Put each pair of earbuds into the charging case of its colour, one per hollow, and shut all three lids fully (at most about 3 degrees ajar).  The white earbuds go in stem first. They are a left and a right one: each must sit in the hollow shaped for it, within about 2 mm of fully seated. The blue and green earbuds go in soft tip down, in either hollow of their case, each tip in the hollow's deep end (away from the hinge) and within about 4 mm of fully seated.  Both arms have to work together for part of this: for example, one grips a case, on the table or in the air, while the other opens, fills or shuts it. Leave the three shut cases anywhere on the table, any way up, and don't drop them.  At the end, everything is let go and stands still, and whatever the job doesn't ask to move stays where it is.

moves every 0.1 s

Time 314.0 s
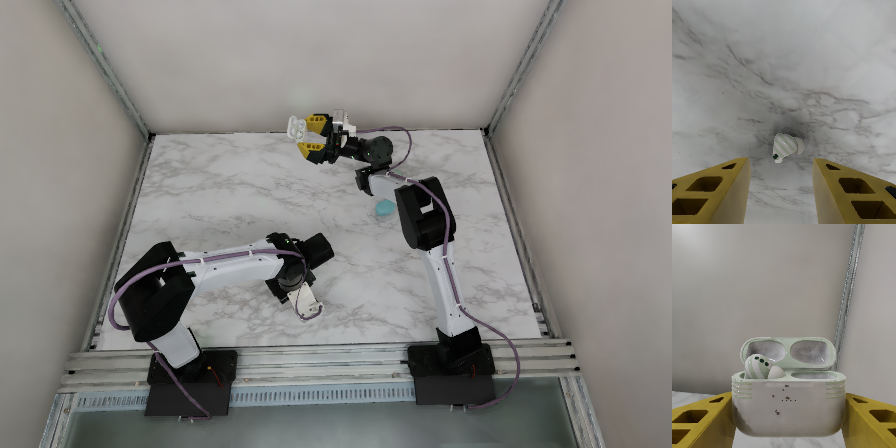C560 R483670411405469503507486599058 L476730331493599510417500444034

L489519507513501512500
L489518508515500512500
L490518508516499512500
L490518507518499512500
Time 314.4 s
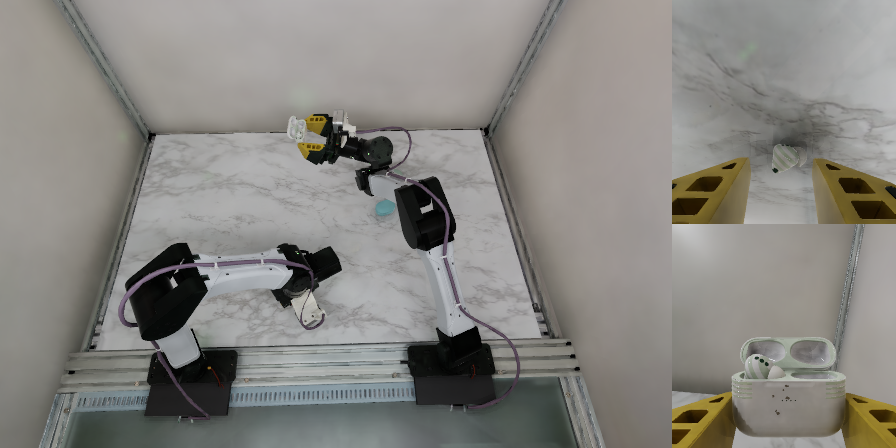C560 R483670411405469503507486599058 L476733331485597521416499446034

L489515508516498510500
L489511508512498508500
L489508509509498506500
L490508507507498505500
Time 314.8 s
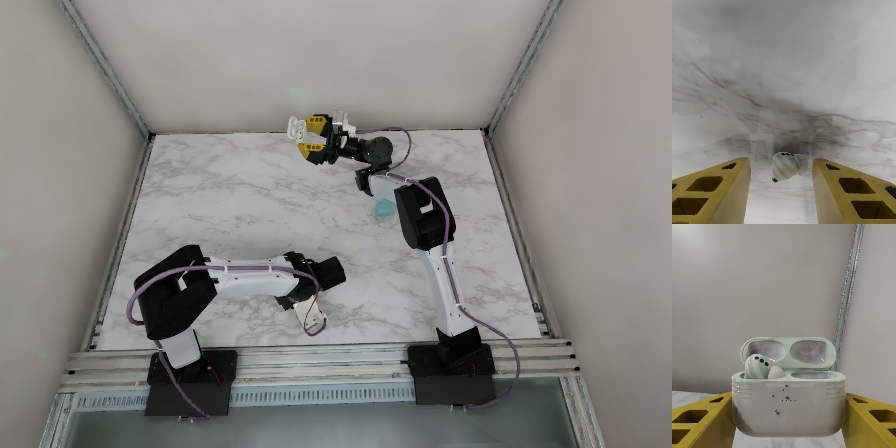C560 R483671411405470503507486599058 L476734332481594528416500445034

L490508505505499505500
L490508504505499505500
L491507503503499504500
L495504502503500502500
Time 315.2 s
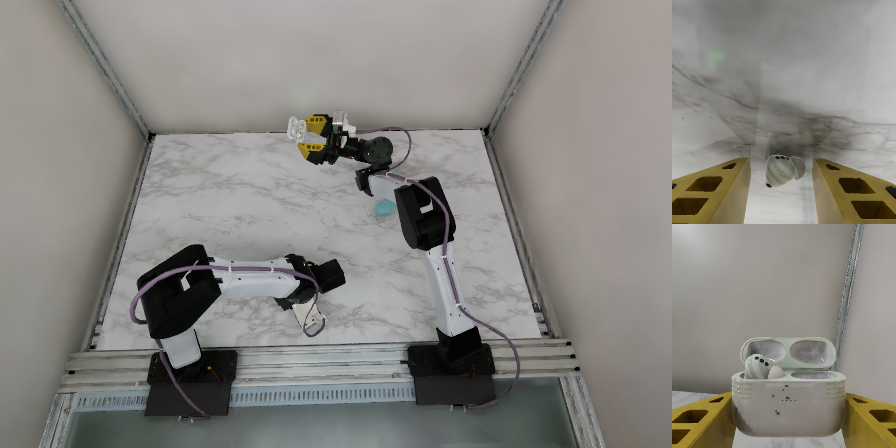C560 R483671411405470503507486599058 L474736333478592531417499444034

L496503501
L497503500
L497503499
L498503499
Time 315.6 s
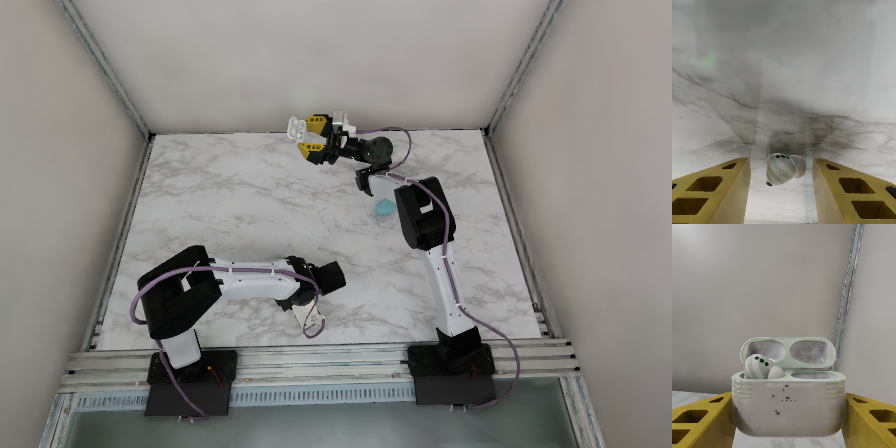C560 R483671411405470503507486599058 L474736333478591534416500445034

L498503499
L498503498
L498503499
L498503499
L498503499
L498503498
L496503500
L494503501498499500500
L494504500
L494505500
L494505500
L494505500
L494505500
L494505500
L494505500
L494505500
L494505500
L494505500
L494505500
L494505500
L494505500
L494505500
L494505500
L494505500
L494505500
L494500501
L494495501
L494495501
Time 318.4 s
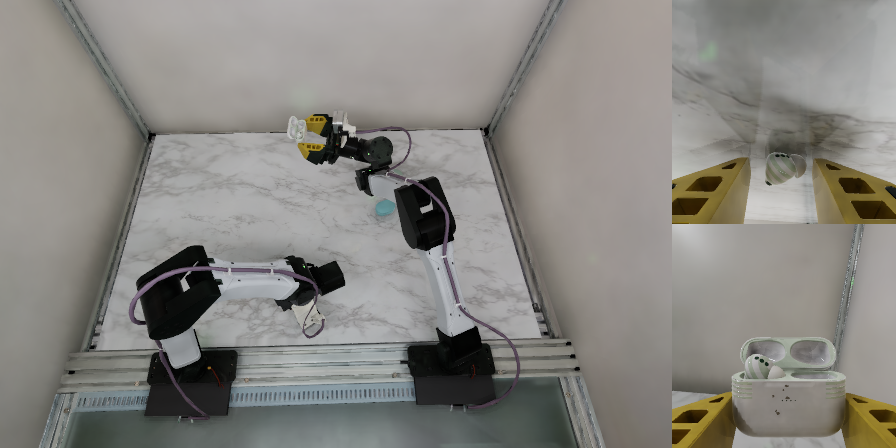C560 R483671411405469503507486599058 L474736333478591534417500445034

L494495501
L495498500
L496501499
L496502499
L496502499
L496502499
L496502499
L496502499
L496502499
L496502499
L496502499
L496502499
L496502499
L496502499
L496502499
L496502499
L496502499
L496502499
L496502499
L496502499498500501495
L496501499498500501495
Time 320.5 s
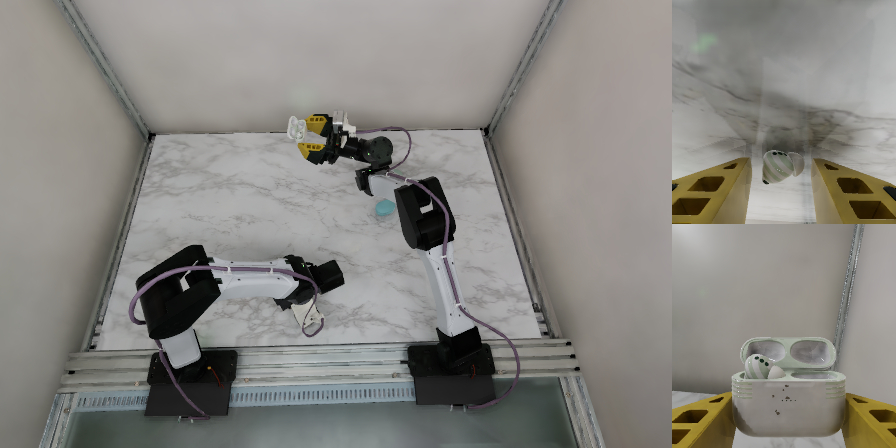C560 R483671411405469503507486599058 L473736334477591534417500444031

L496501499498500500490
L497501500498500500490
L498501500498500499490
L500501501498500499490
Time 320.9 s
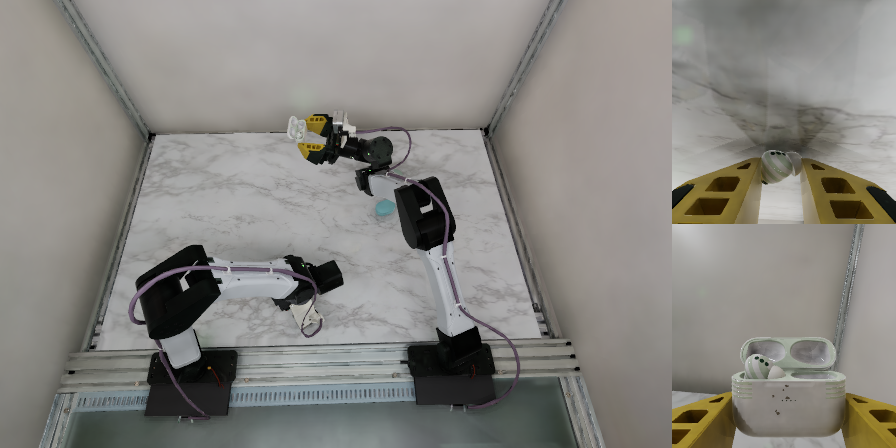C560 R483671411405469503507486599058 L472736333476591533417499444020

L501495500498500499490
L501489500498500499495
L501478500498500499495
L501467500498500499495
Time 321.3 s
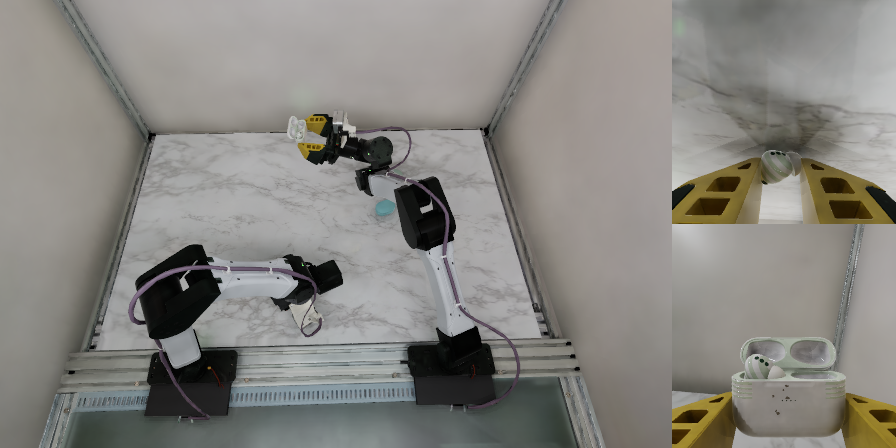C560 R483671411405469503507486599058 L472736334475591533417498444020

L502468500498500498505
L504471500499501497500
L503478499
L503482498
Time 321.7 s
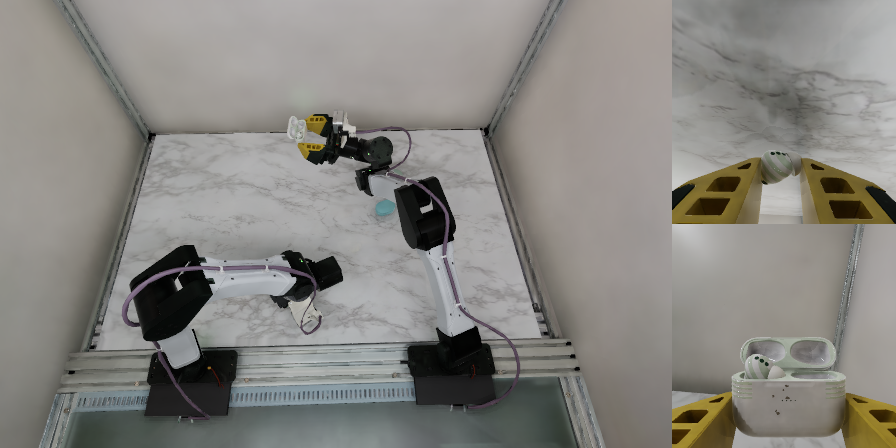C560 R483671411405469503507486599058 L471732334474591533418497443020

L504483499
L505483499499501497500
L505485499499501497500
L503491499
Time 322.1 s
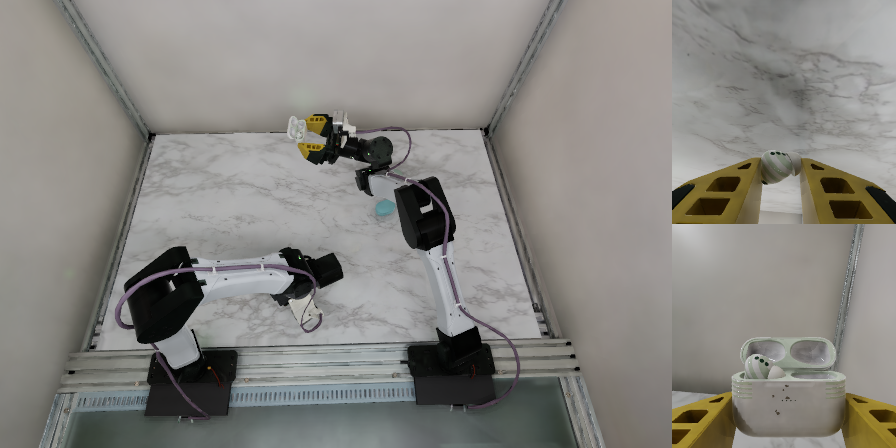C560 R483671411405469503507486599058 L472728334477591533418500443020

L501497498
L499501498
hold
hold
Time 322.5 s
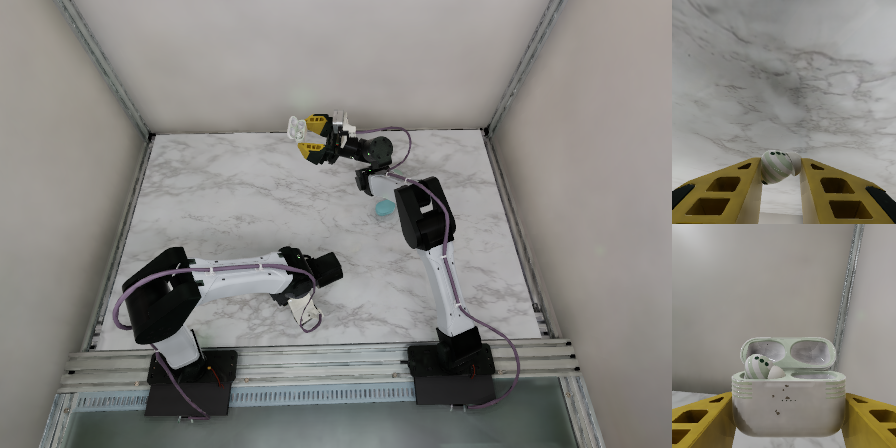C560 R483671411405469503507486599058 L472727333477592532417498444020

hold
hold
R497496485498501500490 L502486501499498498500
R494492471496501500490 L504471501498497496500
R495491471496501500490 L504471501499497496500
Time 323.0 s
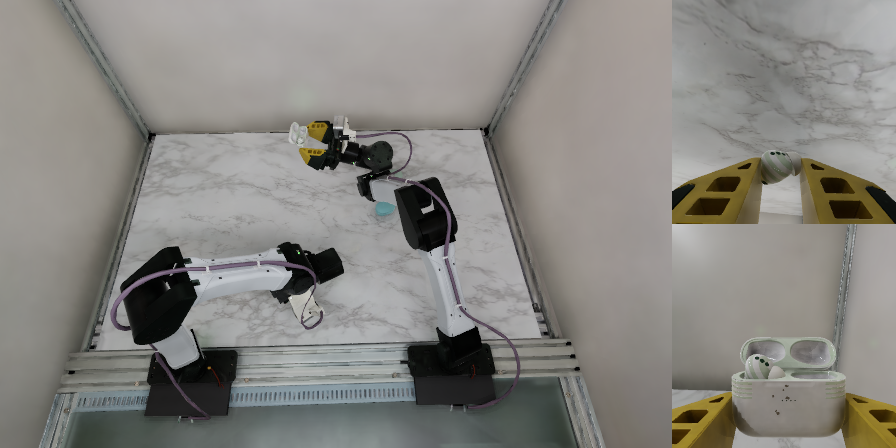C560 R483676409404472506508494599058 L473723334479593531418500443020

R495475462501501501490 L503469499497495493500
R495467454504501501490 L499471495494493493500
R497470446503502500490 L500467495492491491500
R498473456504502500490 L502473495494493492500
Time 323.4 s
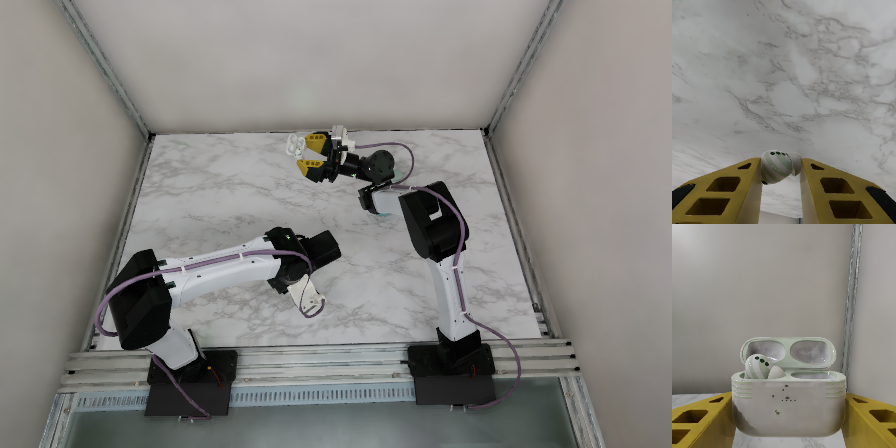C560 R483672397404473508509497600058 L475712335486595527421505439020

R500480458503502500490 L501473492494492491500
R502488457501502499490 L500474490493491490500
R504494451499502498490 L501469491492490488500
R502490458 L502474493494491489500
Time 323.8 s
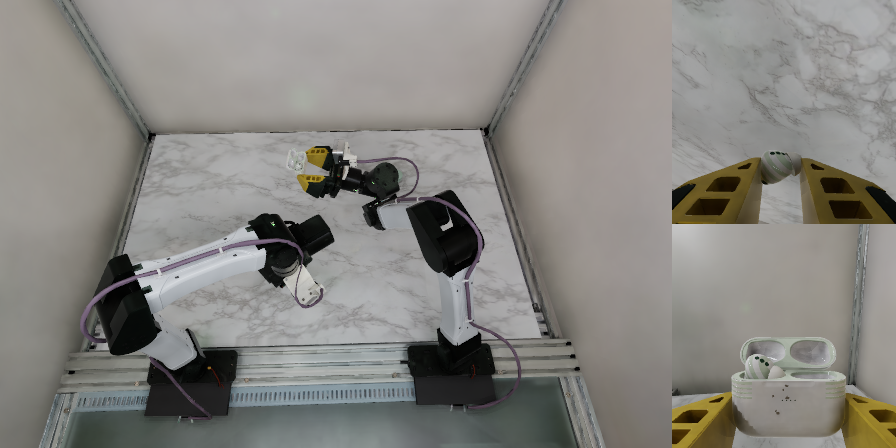C560 R484672385404475510510500599058 L475703334494597522425510434020

R503489458503501499490 L502473492493492489500
R506494457502502498490 L501473490492491489500
R509501450500502497490 L501467490492490487500
R506497458 L502473490493492488500
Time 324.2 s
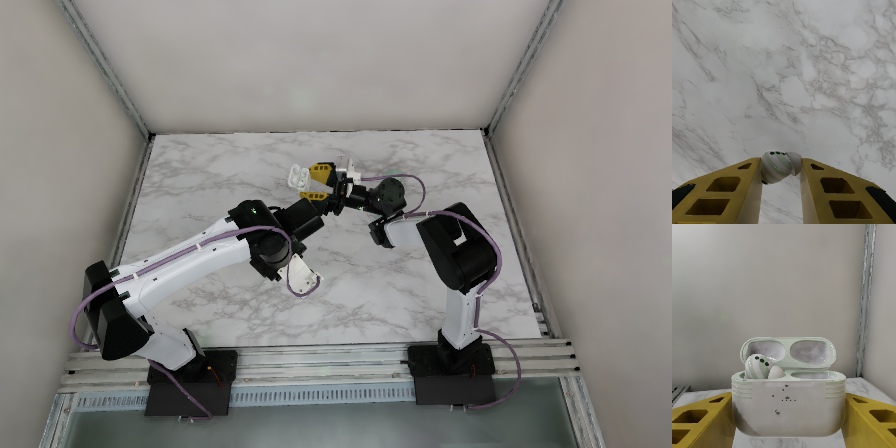C560 R486672374403478512512502599058 L475694333504599517431515429020

R507498460502501498490 L502472489493492488500
R509503460501501498490 L503472488492492487500
R512510452500501496490 L504466489492491485500
R509504460502500497490 L504472490493492487500
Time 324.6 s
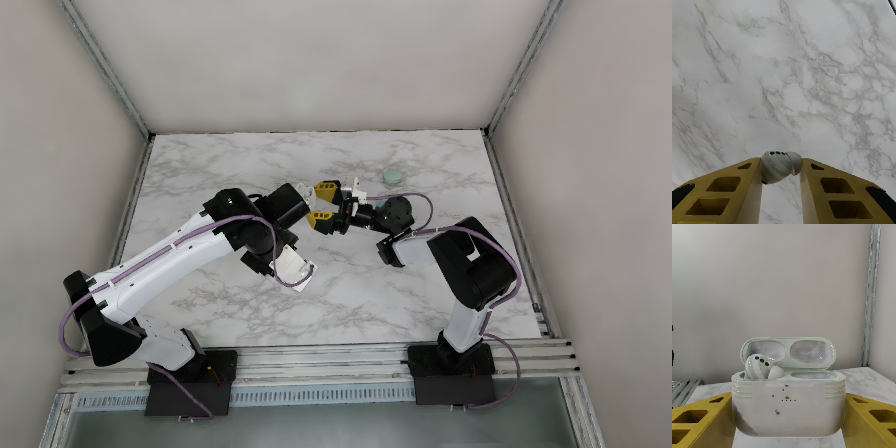C560 R489675364403480514513504599058 L474686331513598513437518425020

R510504461503500498490 L506471490493493487500
R512508461502501497490 L508471491492493486500
R515515453500501496490 L510467492491492485500
R512508460502500497490 L509474493493493487500
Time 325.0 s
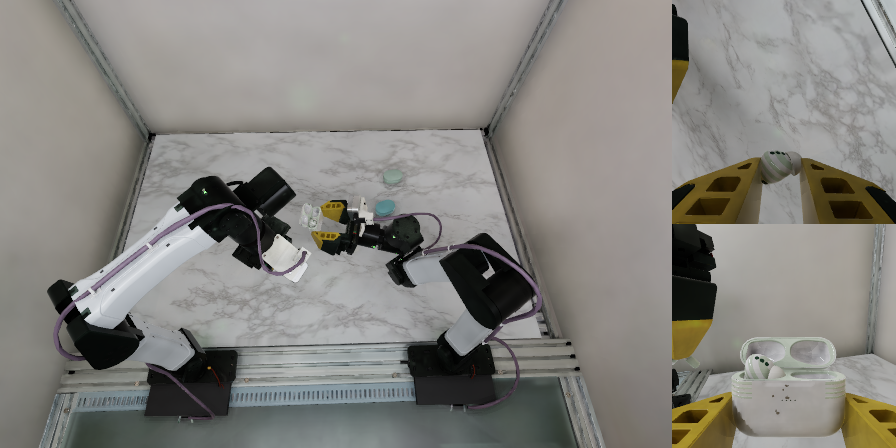C560 R493679352402484516515506599058 L475675330526596509444522420020

R513508462503500498490 L513474494492493486500
R515513463502500497490 L517474496491493485500
R517520456501500496490 L522467501491493483500
R513512463503499497490 L521476501492494486500
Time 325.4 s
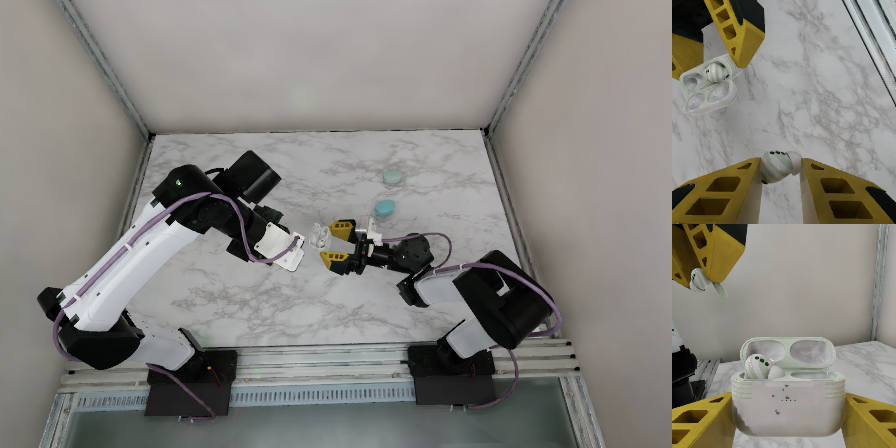C560 R497683344402488517516508598058 L476666329536593507451526417020

R508504476504499499490 L529482506489495487500
R504500487504499499490 L536485511487495486500
R503501489503499499490 L540482517487494484500
R502501489503498499490 L542486518484493482500
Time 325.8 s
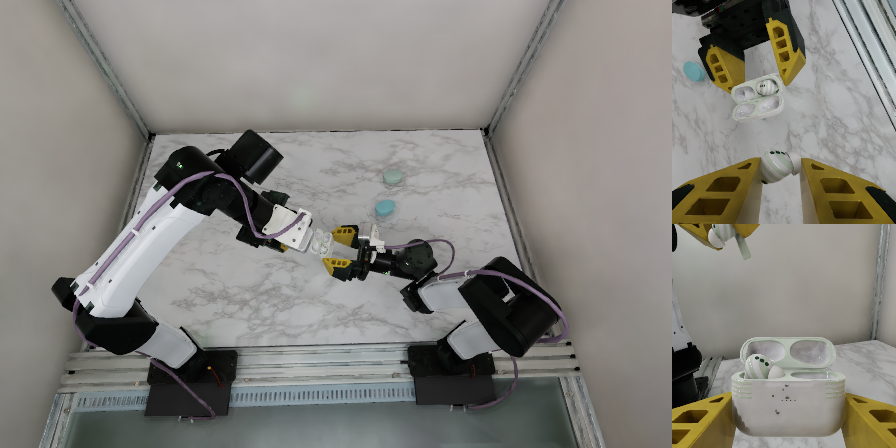C560 R499684341402488517517507598058 L483659333549587501459524412020

R502501489503498499490 L544489517481493481500
R502501488503498499490 L543499517477493481500
R502500489502498500490 L542506517475493481500
R501500492 L535513513480495484500
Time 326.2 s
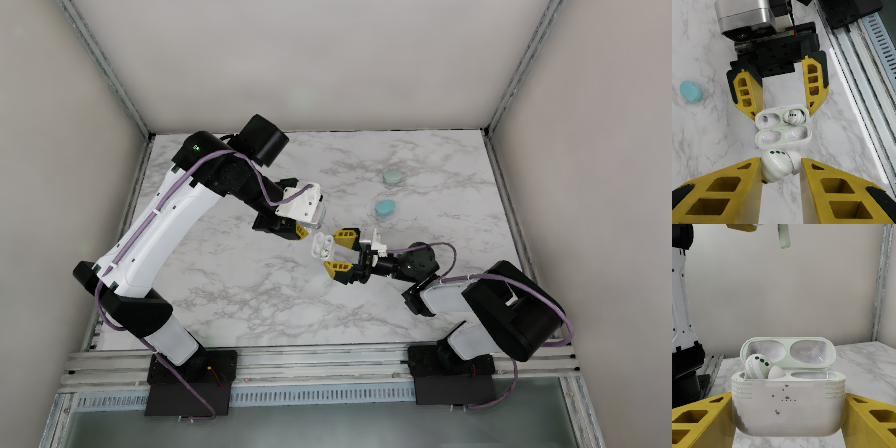C560 R500684339402488517516505599058 L491659337560579490469512406020

R500501496 L529518509485497488500
R500500498 L525519507489498491500
R500499498 L522515508493498491500
R500499498 L520513508494498492500
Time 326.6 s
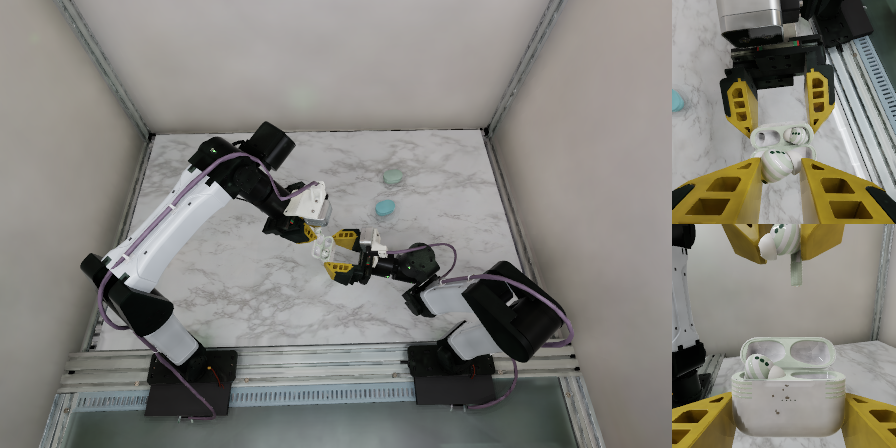C560 R500684338402488517516505599058 L494665338564575483471503404020

R500499498 L517510508496499493500
L516507507497499493500
L515508507497499493500
L514510506496498494500
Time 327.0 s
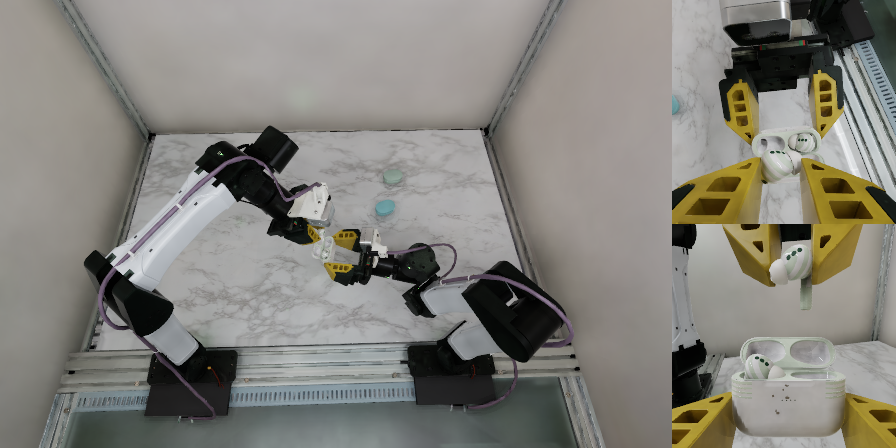C560 R500684338402488516516505599058 L495668338565573481471502404020

L513508506497498494500
L512503505497499494500
L511500505498499494500
L510499504498499494500
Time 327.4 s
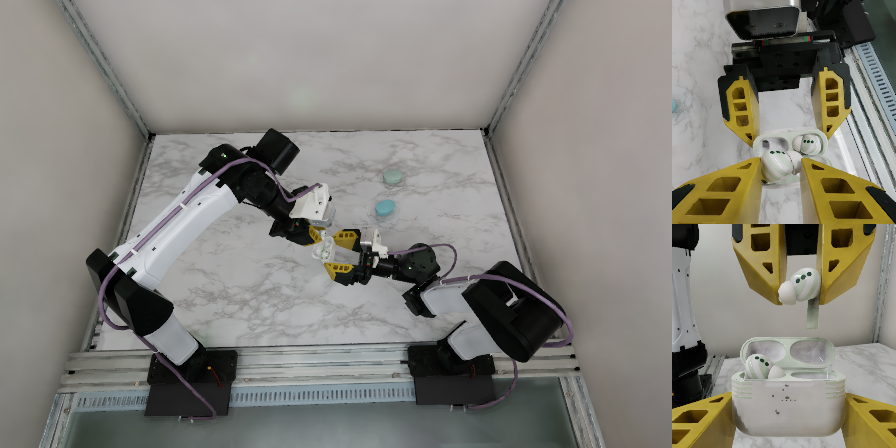C560 R500684338402487516516504599058 L496670339566573481472500404020

L510499504499499495500
L510500503499499495500
L508500503499499496500
L506500502499500497500
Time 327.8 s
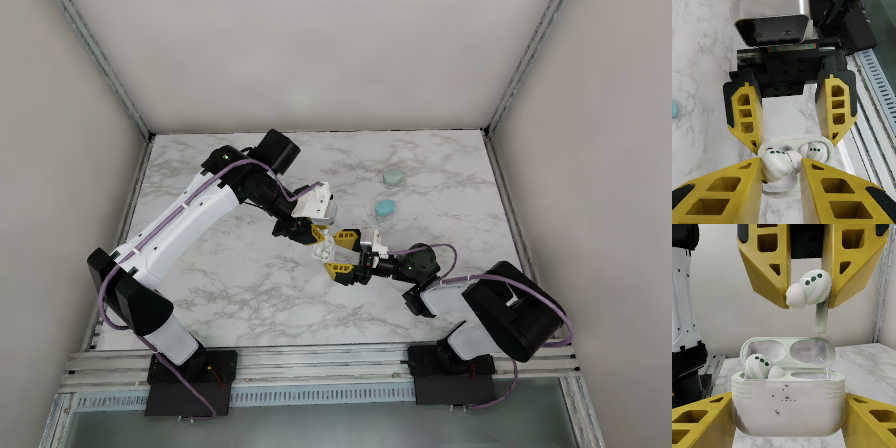C560 R500684338402487516516504599058 L497670340568571481473500404020

L504498501
L502499501
hold
hold
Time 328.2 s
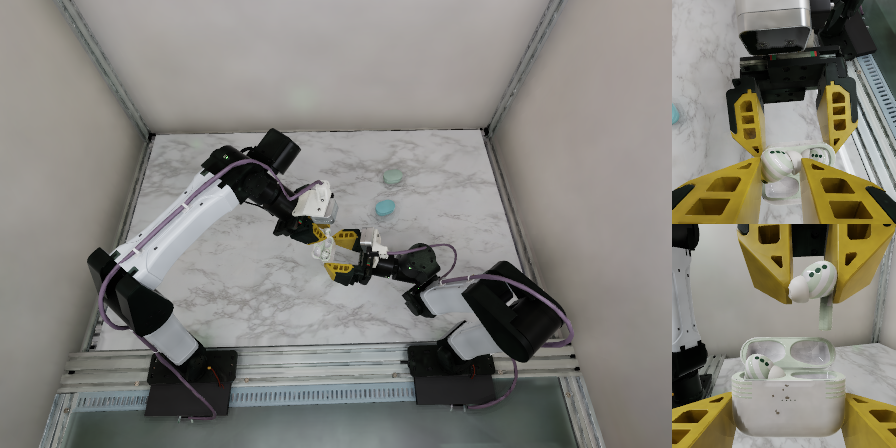C560 R500684338402487516516504599058 L498669340570569480473500404020

hold
L502505500499499500500
L503509500
L504514499498498499500
L504514497498497499500
L504508497499498498500
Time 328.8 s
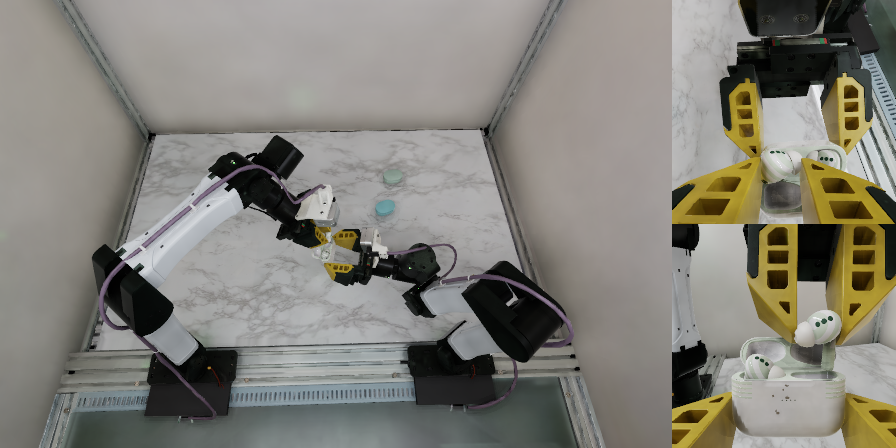C560 R500684338402487516516504599058 L499675340569569479475496403020

L503501498501498497500
L503498497502499497500
L502499495501500497500
L502501495
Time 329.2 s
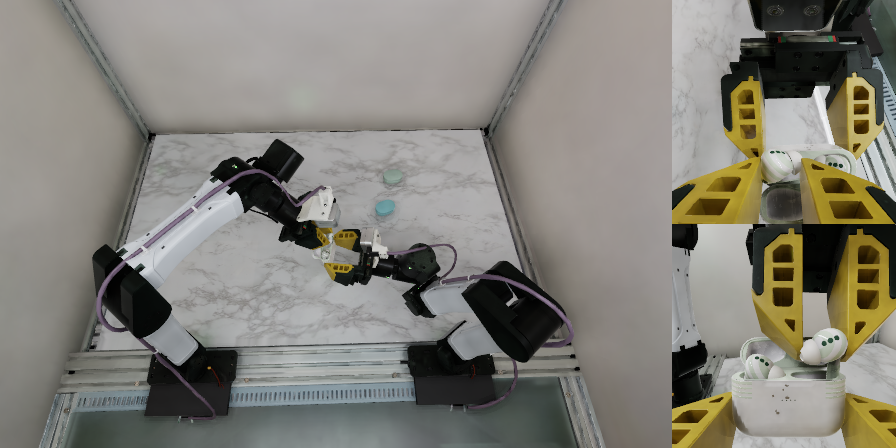C560 R500684338402487516516504599058 L500677341571567480477496403020

L502504496
L501505496
L501503496
R499497501 L500501496
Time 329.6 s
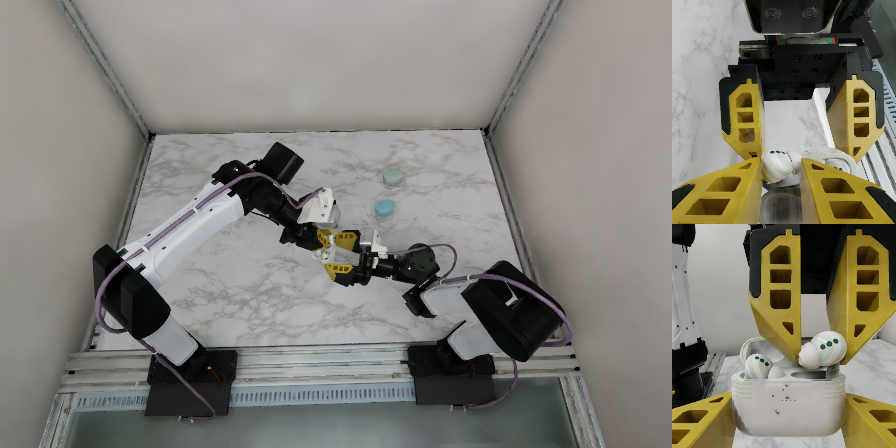C560 R500685338402489516516505599058 L500678340572567480477495403020

R499496501 L500500496
R500496501 L500500497
R499496500 L500500496
R499496500 L500500497
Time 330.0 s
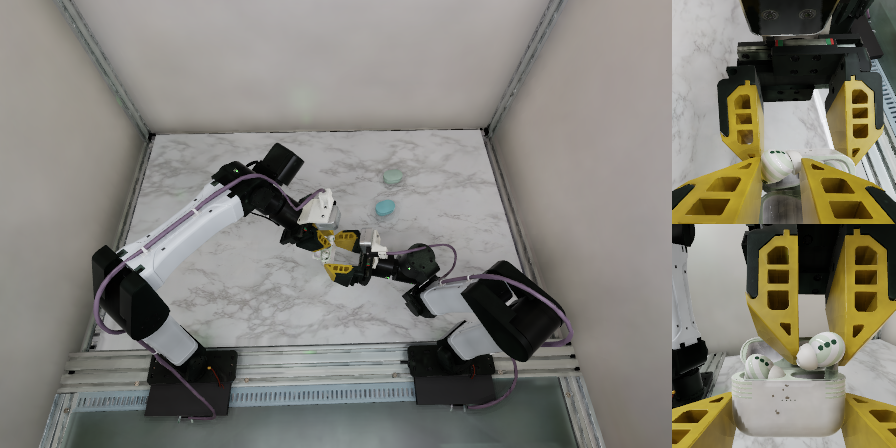C560 R500685338402489516515505599058 L501678340572566480476496403020

R500497501 L499500498
R500497501
R500497501
R500497501
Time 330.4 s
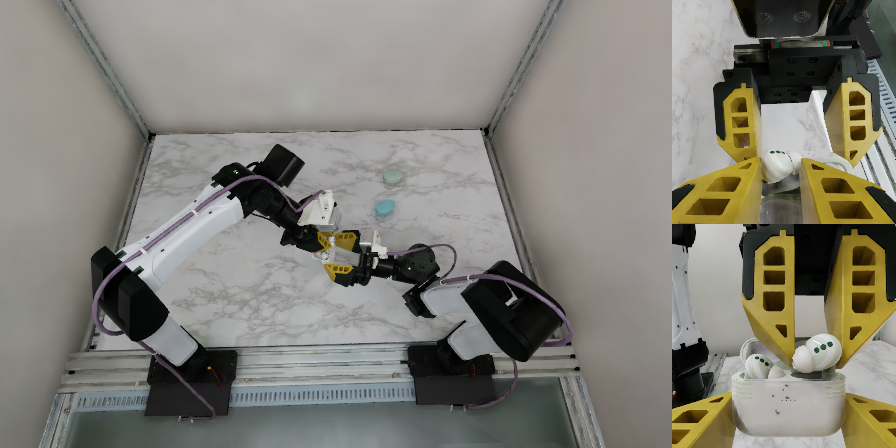C560 R500685338402488516515505599058 L501678339572566480476496403020

R500498501
R500498501 L499501501
R500498501 L499501501
R500498501
R500498501
R500498501
R500498501
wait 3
L497502501
L495502502
L495502502
L496502500
L496503500
L496503500
L496503500
L496503501
L496503500
L497503500
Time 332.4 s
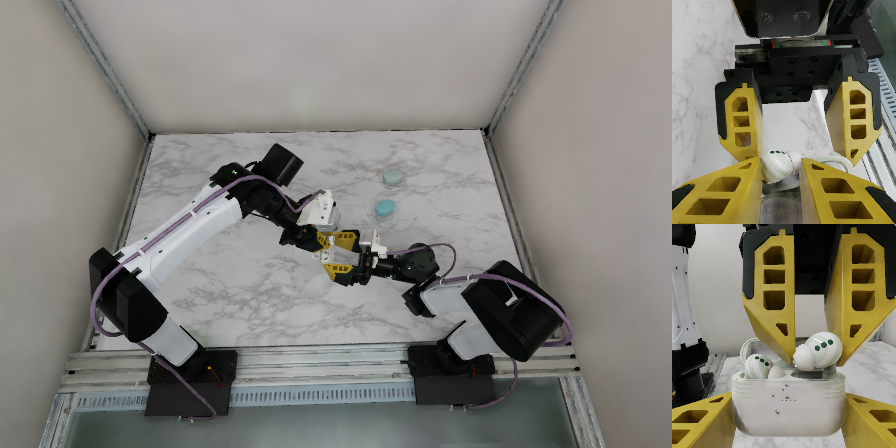C560 R499685338402488515515505599058 L500677339572566481476498403020

L497503500
L498502500
L499501500
hold
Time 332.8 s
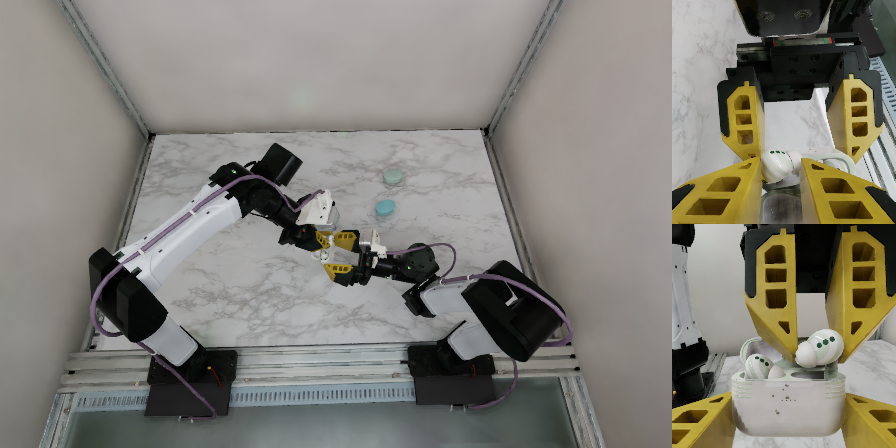C560 R499685338402489515515505599058 L500678340572566481476499403020

hold
hold
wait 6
L500501499500499501514
L500501499500499501507
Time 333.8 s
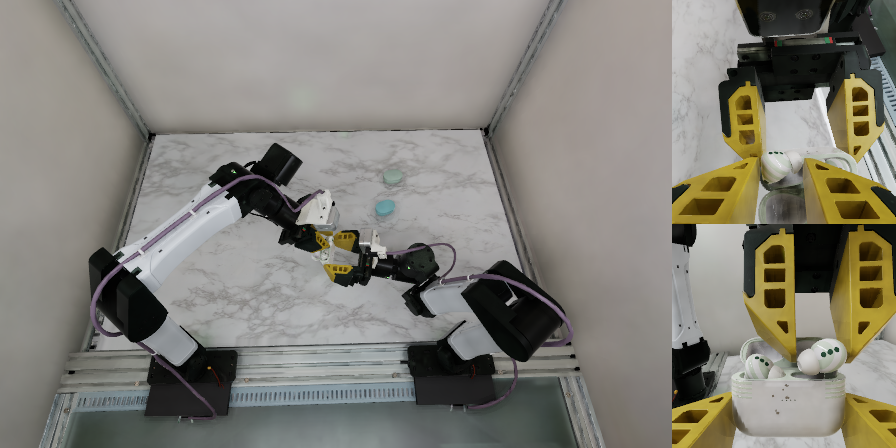C560 R499685337402489514514505599058 L500678340572566481476498403027

hold
R500498501
R500499501
R501499501
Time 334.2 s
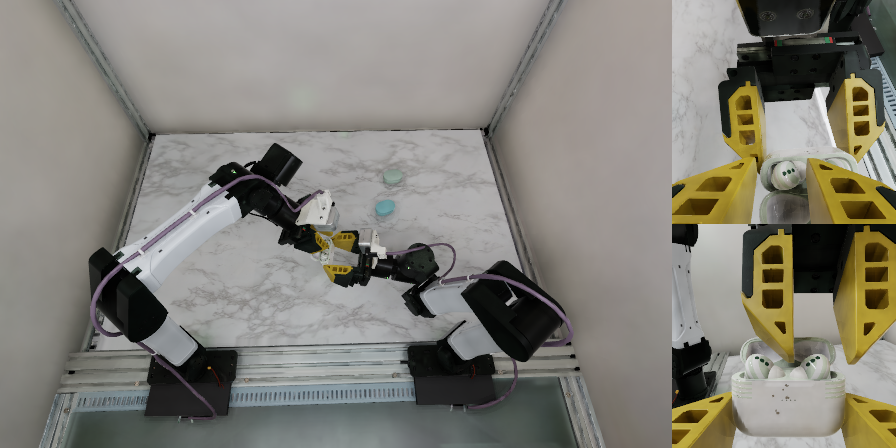C560 R499685337402489514514505599058 L500678340572567481476498403027

R501499502
hold
hold
L496492502
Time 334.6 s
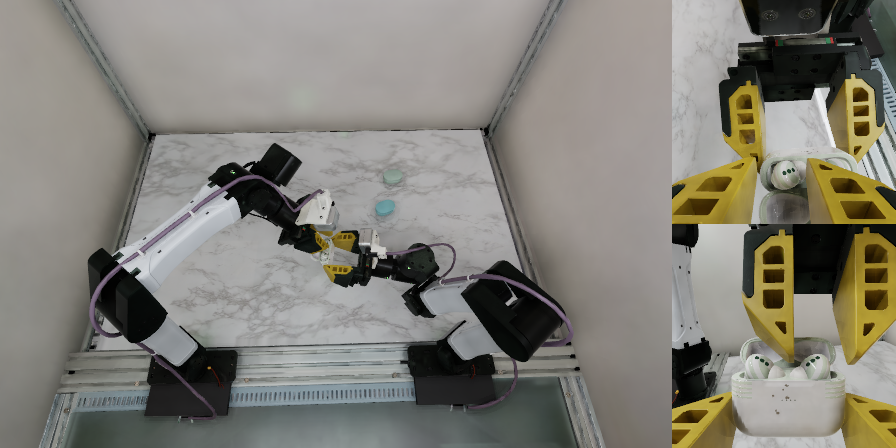C560 R499685337402488514514505599058 L500677340572566481477497403027

L492482504
L484469506500500500500
L476460508500499500500
R499507501497500497490 L478467507496492499500
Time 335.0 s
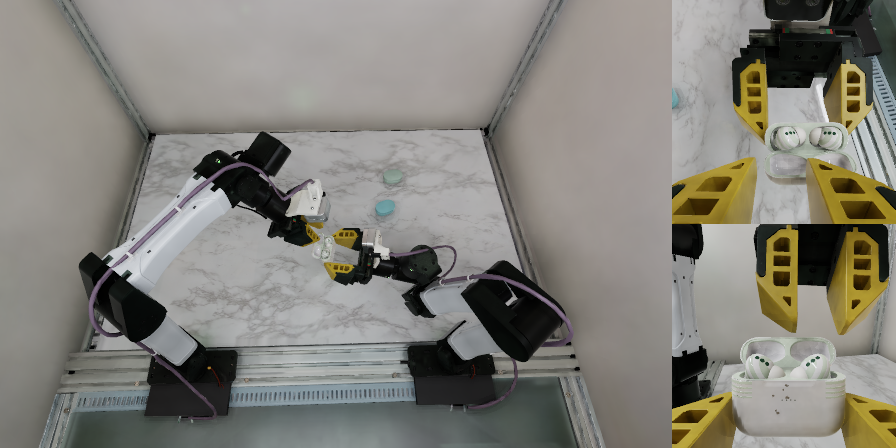C560 R500681337403483515515500599058 L494670342571569484481497402027

R498512501495499495490 L486478502492487498500
R498514501495499495490 L494487497489483497500
R498513501495499495490 L497487496488479495500
R498512500495499496490 L501485500490477492500
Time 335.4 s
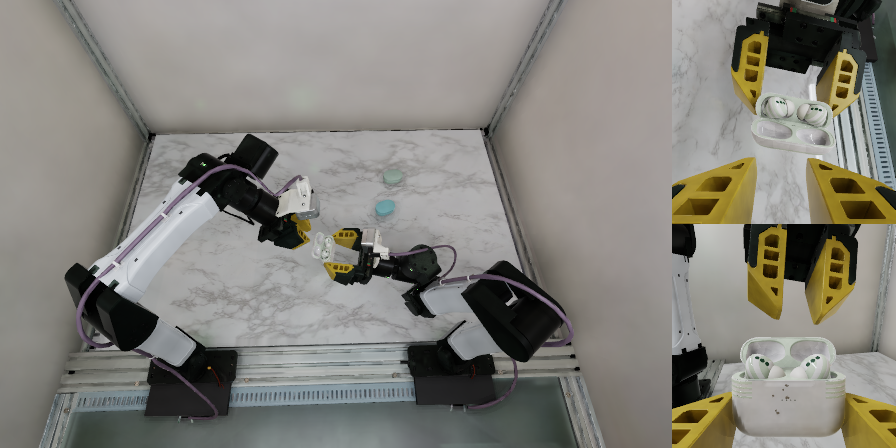C560 R500682338402485515515502599058 L489671339570570487498484401027

R498510500496499496490 L505485505491476490500
R499507499498499497490 L508485508491475488500
R499504499 L510485509491475487500
R499501498 L511484509492476486500
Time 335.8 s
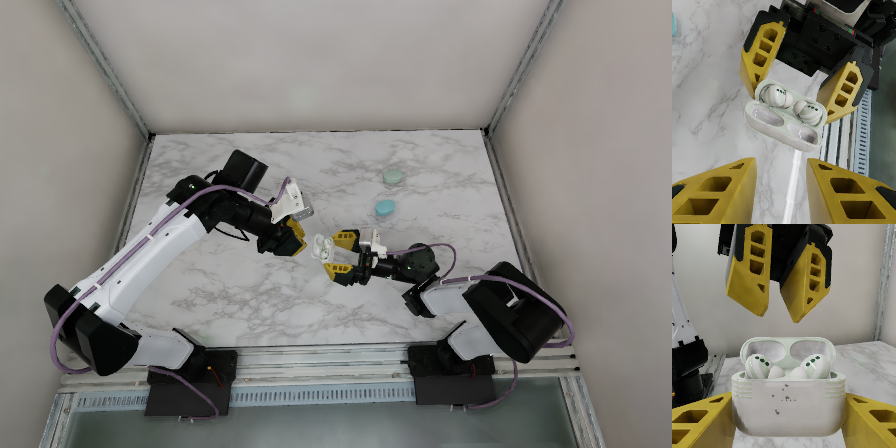C560 R499684338402488516515505599058 L487674337573568496522471407027

L511482509492477485500
L511481509492477483500
R500498499 L511481507492478482500
L511480506492479481500
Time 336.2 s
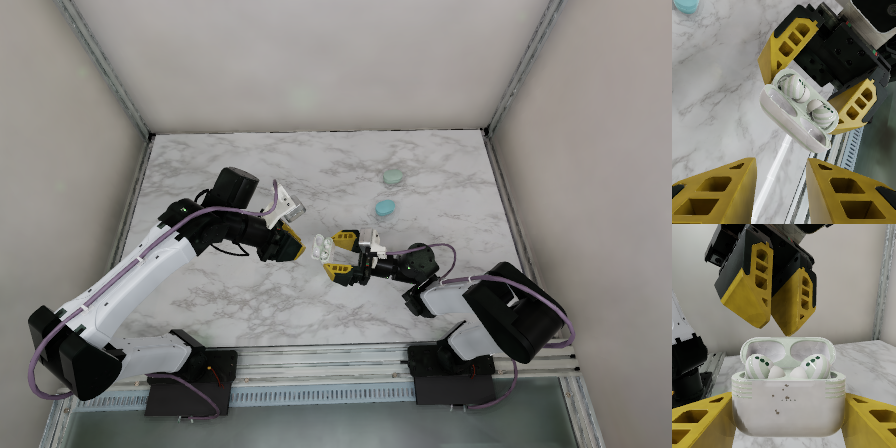C560 R499685338402489516516504599058 L485678337577564507542457420027

L511478506492480481500
L511477507492481480500
L511477507493483480500
L511475507496487482500
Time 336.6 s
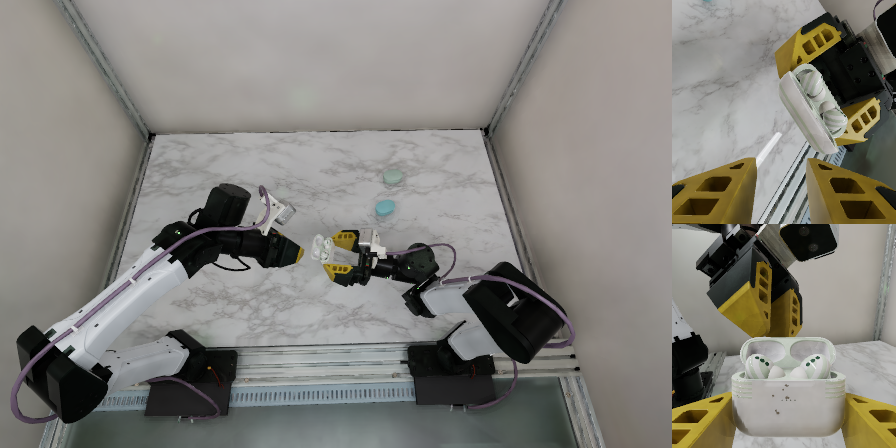C560 R499685338402489516515504599058 L484680335580559514552445435027

L511474506497488481500
L511474505497488481500
L510474504498490482500
L511471506501494484500
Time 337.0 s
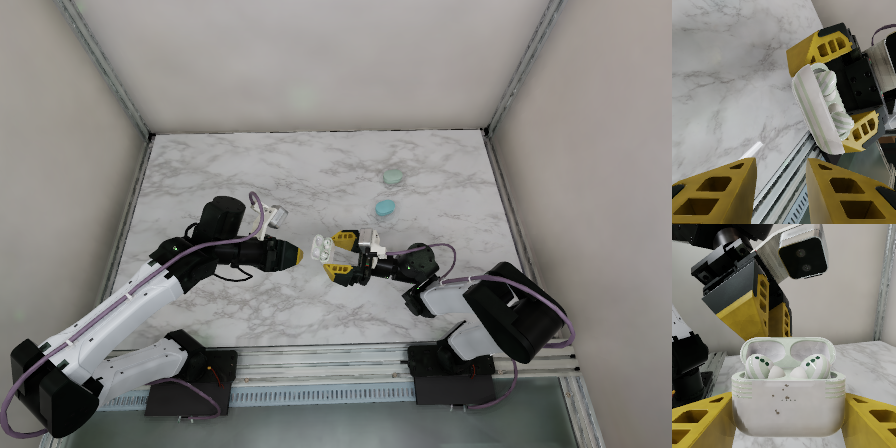C560 R499685338402489515515504599058 L484682334582553521556433451027

L511469508504498487500
L511470508506500489500
L510472506507501490500
L510472506508502490500
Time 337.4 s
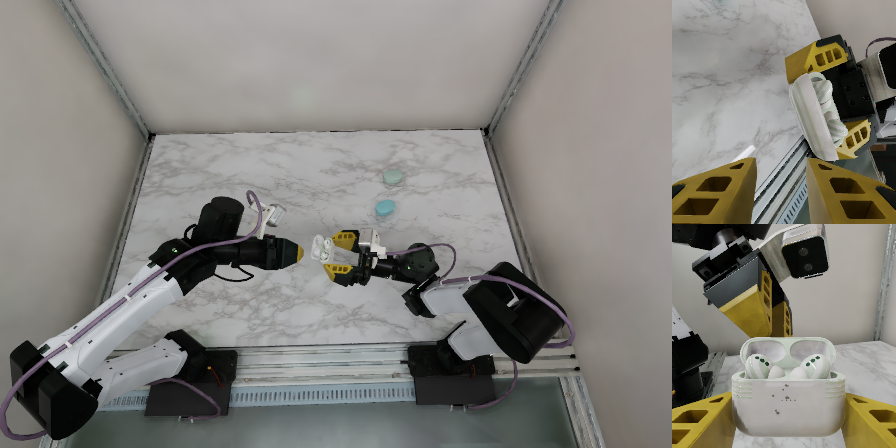C560 R499685338402489515515504599058 L484681335583551522555431454027

L510473506508502491500
L509475505508502492500
L508478503506502493500
L506481501505503494500
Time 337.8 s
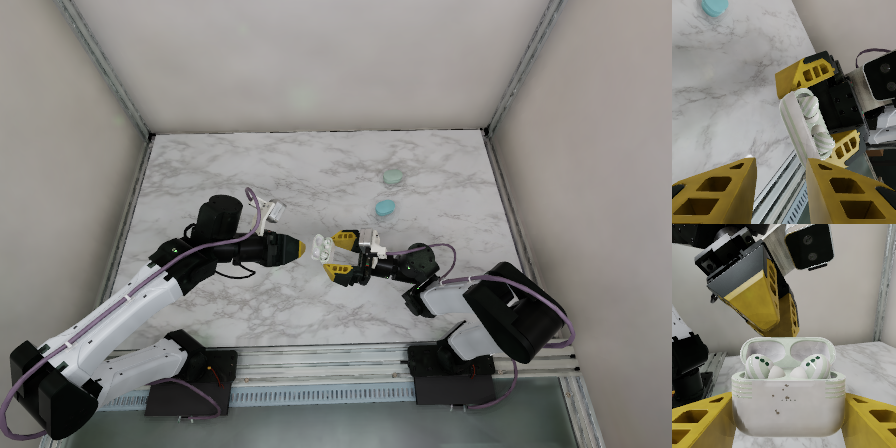C560 R499684338402488515515504599058 L485678337585547525553430451027

L505485500504503495500
L503488499503502497500
L502492499
L501496499
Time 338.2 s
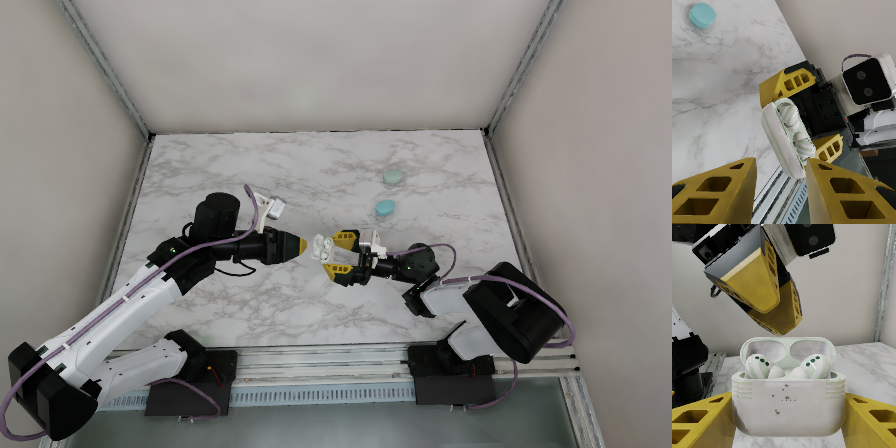C560 R499684338402488515515503599058 L487674337587543525549430448027

hold
L499502500
L499503500
L499503500
L499502500
L499503500
L499503500
L499503500
L499502500
L500502500
L505506499498500500516
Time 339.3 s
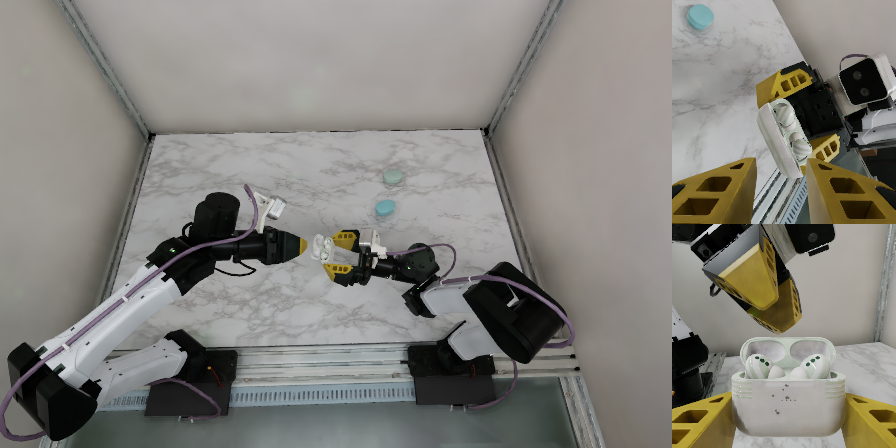C560 R499684338402488515515503599058 L487674336587543525549430448027

L511510499497501499516
L513513498497501499509
L514517500497499500500
L512516501497498500500
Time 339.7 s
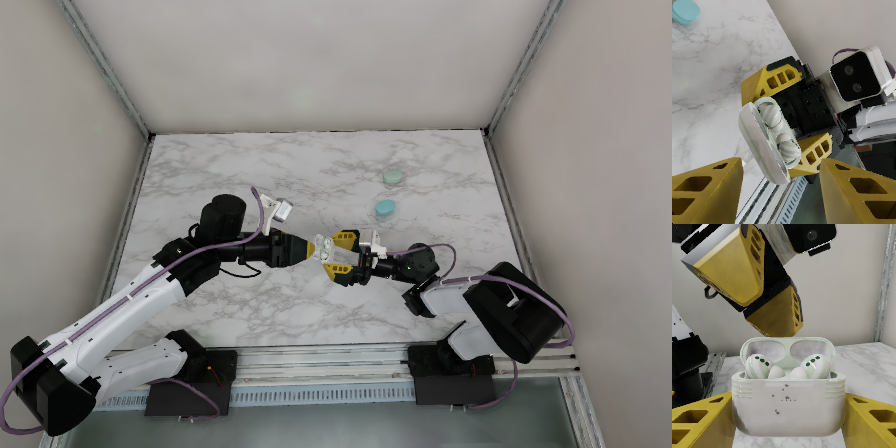C560 R499684338402488515515503599058 L490674334589541521546429446043

L510514503497497501500
L509509506498496501500
L509506506498496502500
L508502506498496502500
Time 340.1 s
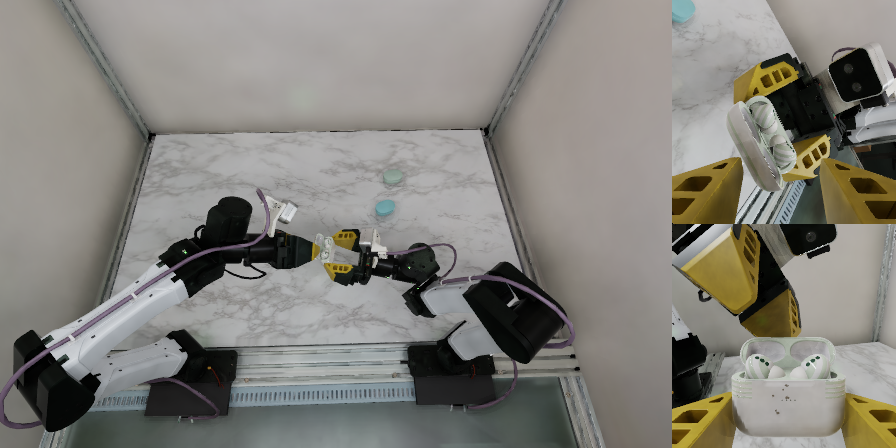C560 R500684338402488516516503599058 L492675334588541521546429447043

L509498505498497501500
L509495503498498501500
R499500498 L511491501
R499501498 L513489500
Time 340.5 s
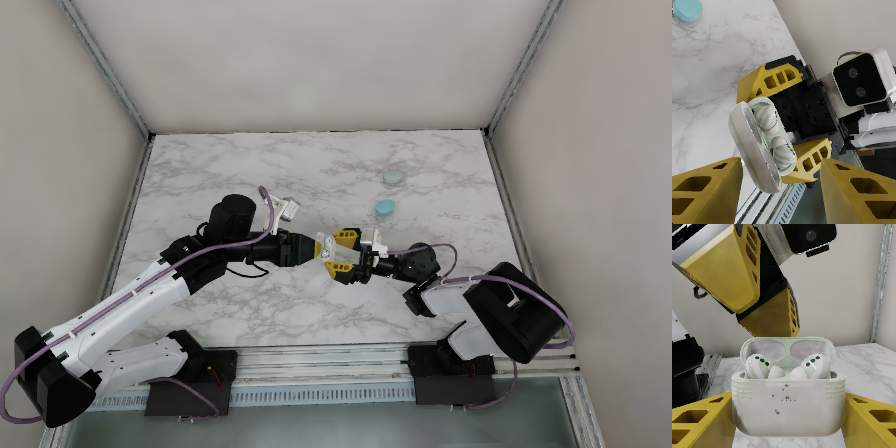C560 R500684339402487517517503599058 L493674335587544523550430449043

R499502498 L516487499
R498503498 L515489499
R498504498 L515490499500501496500
R498504498 L514490499501502495500
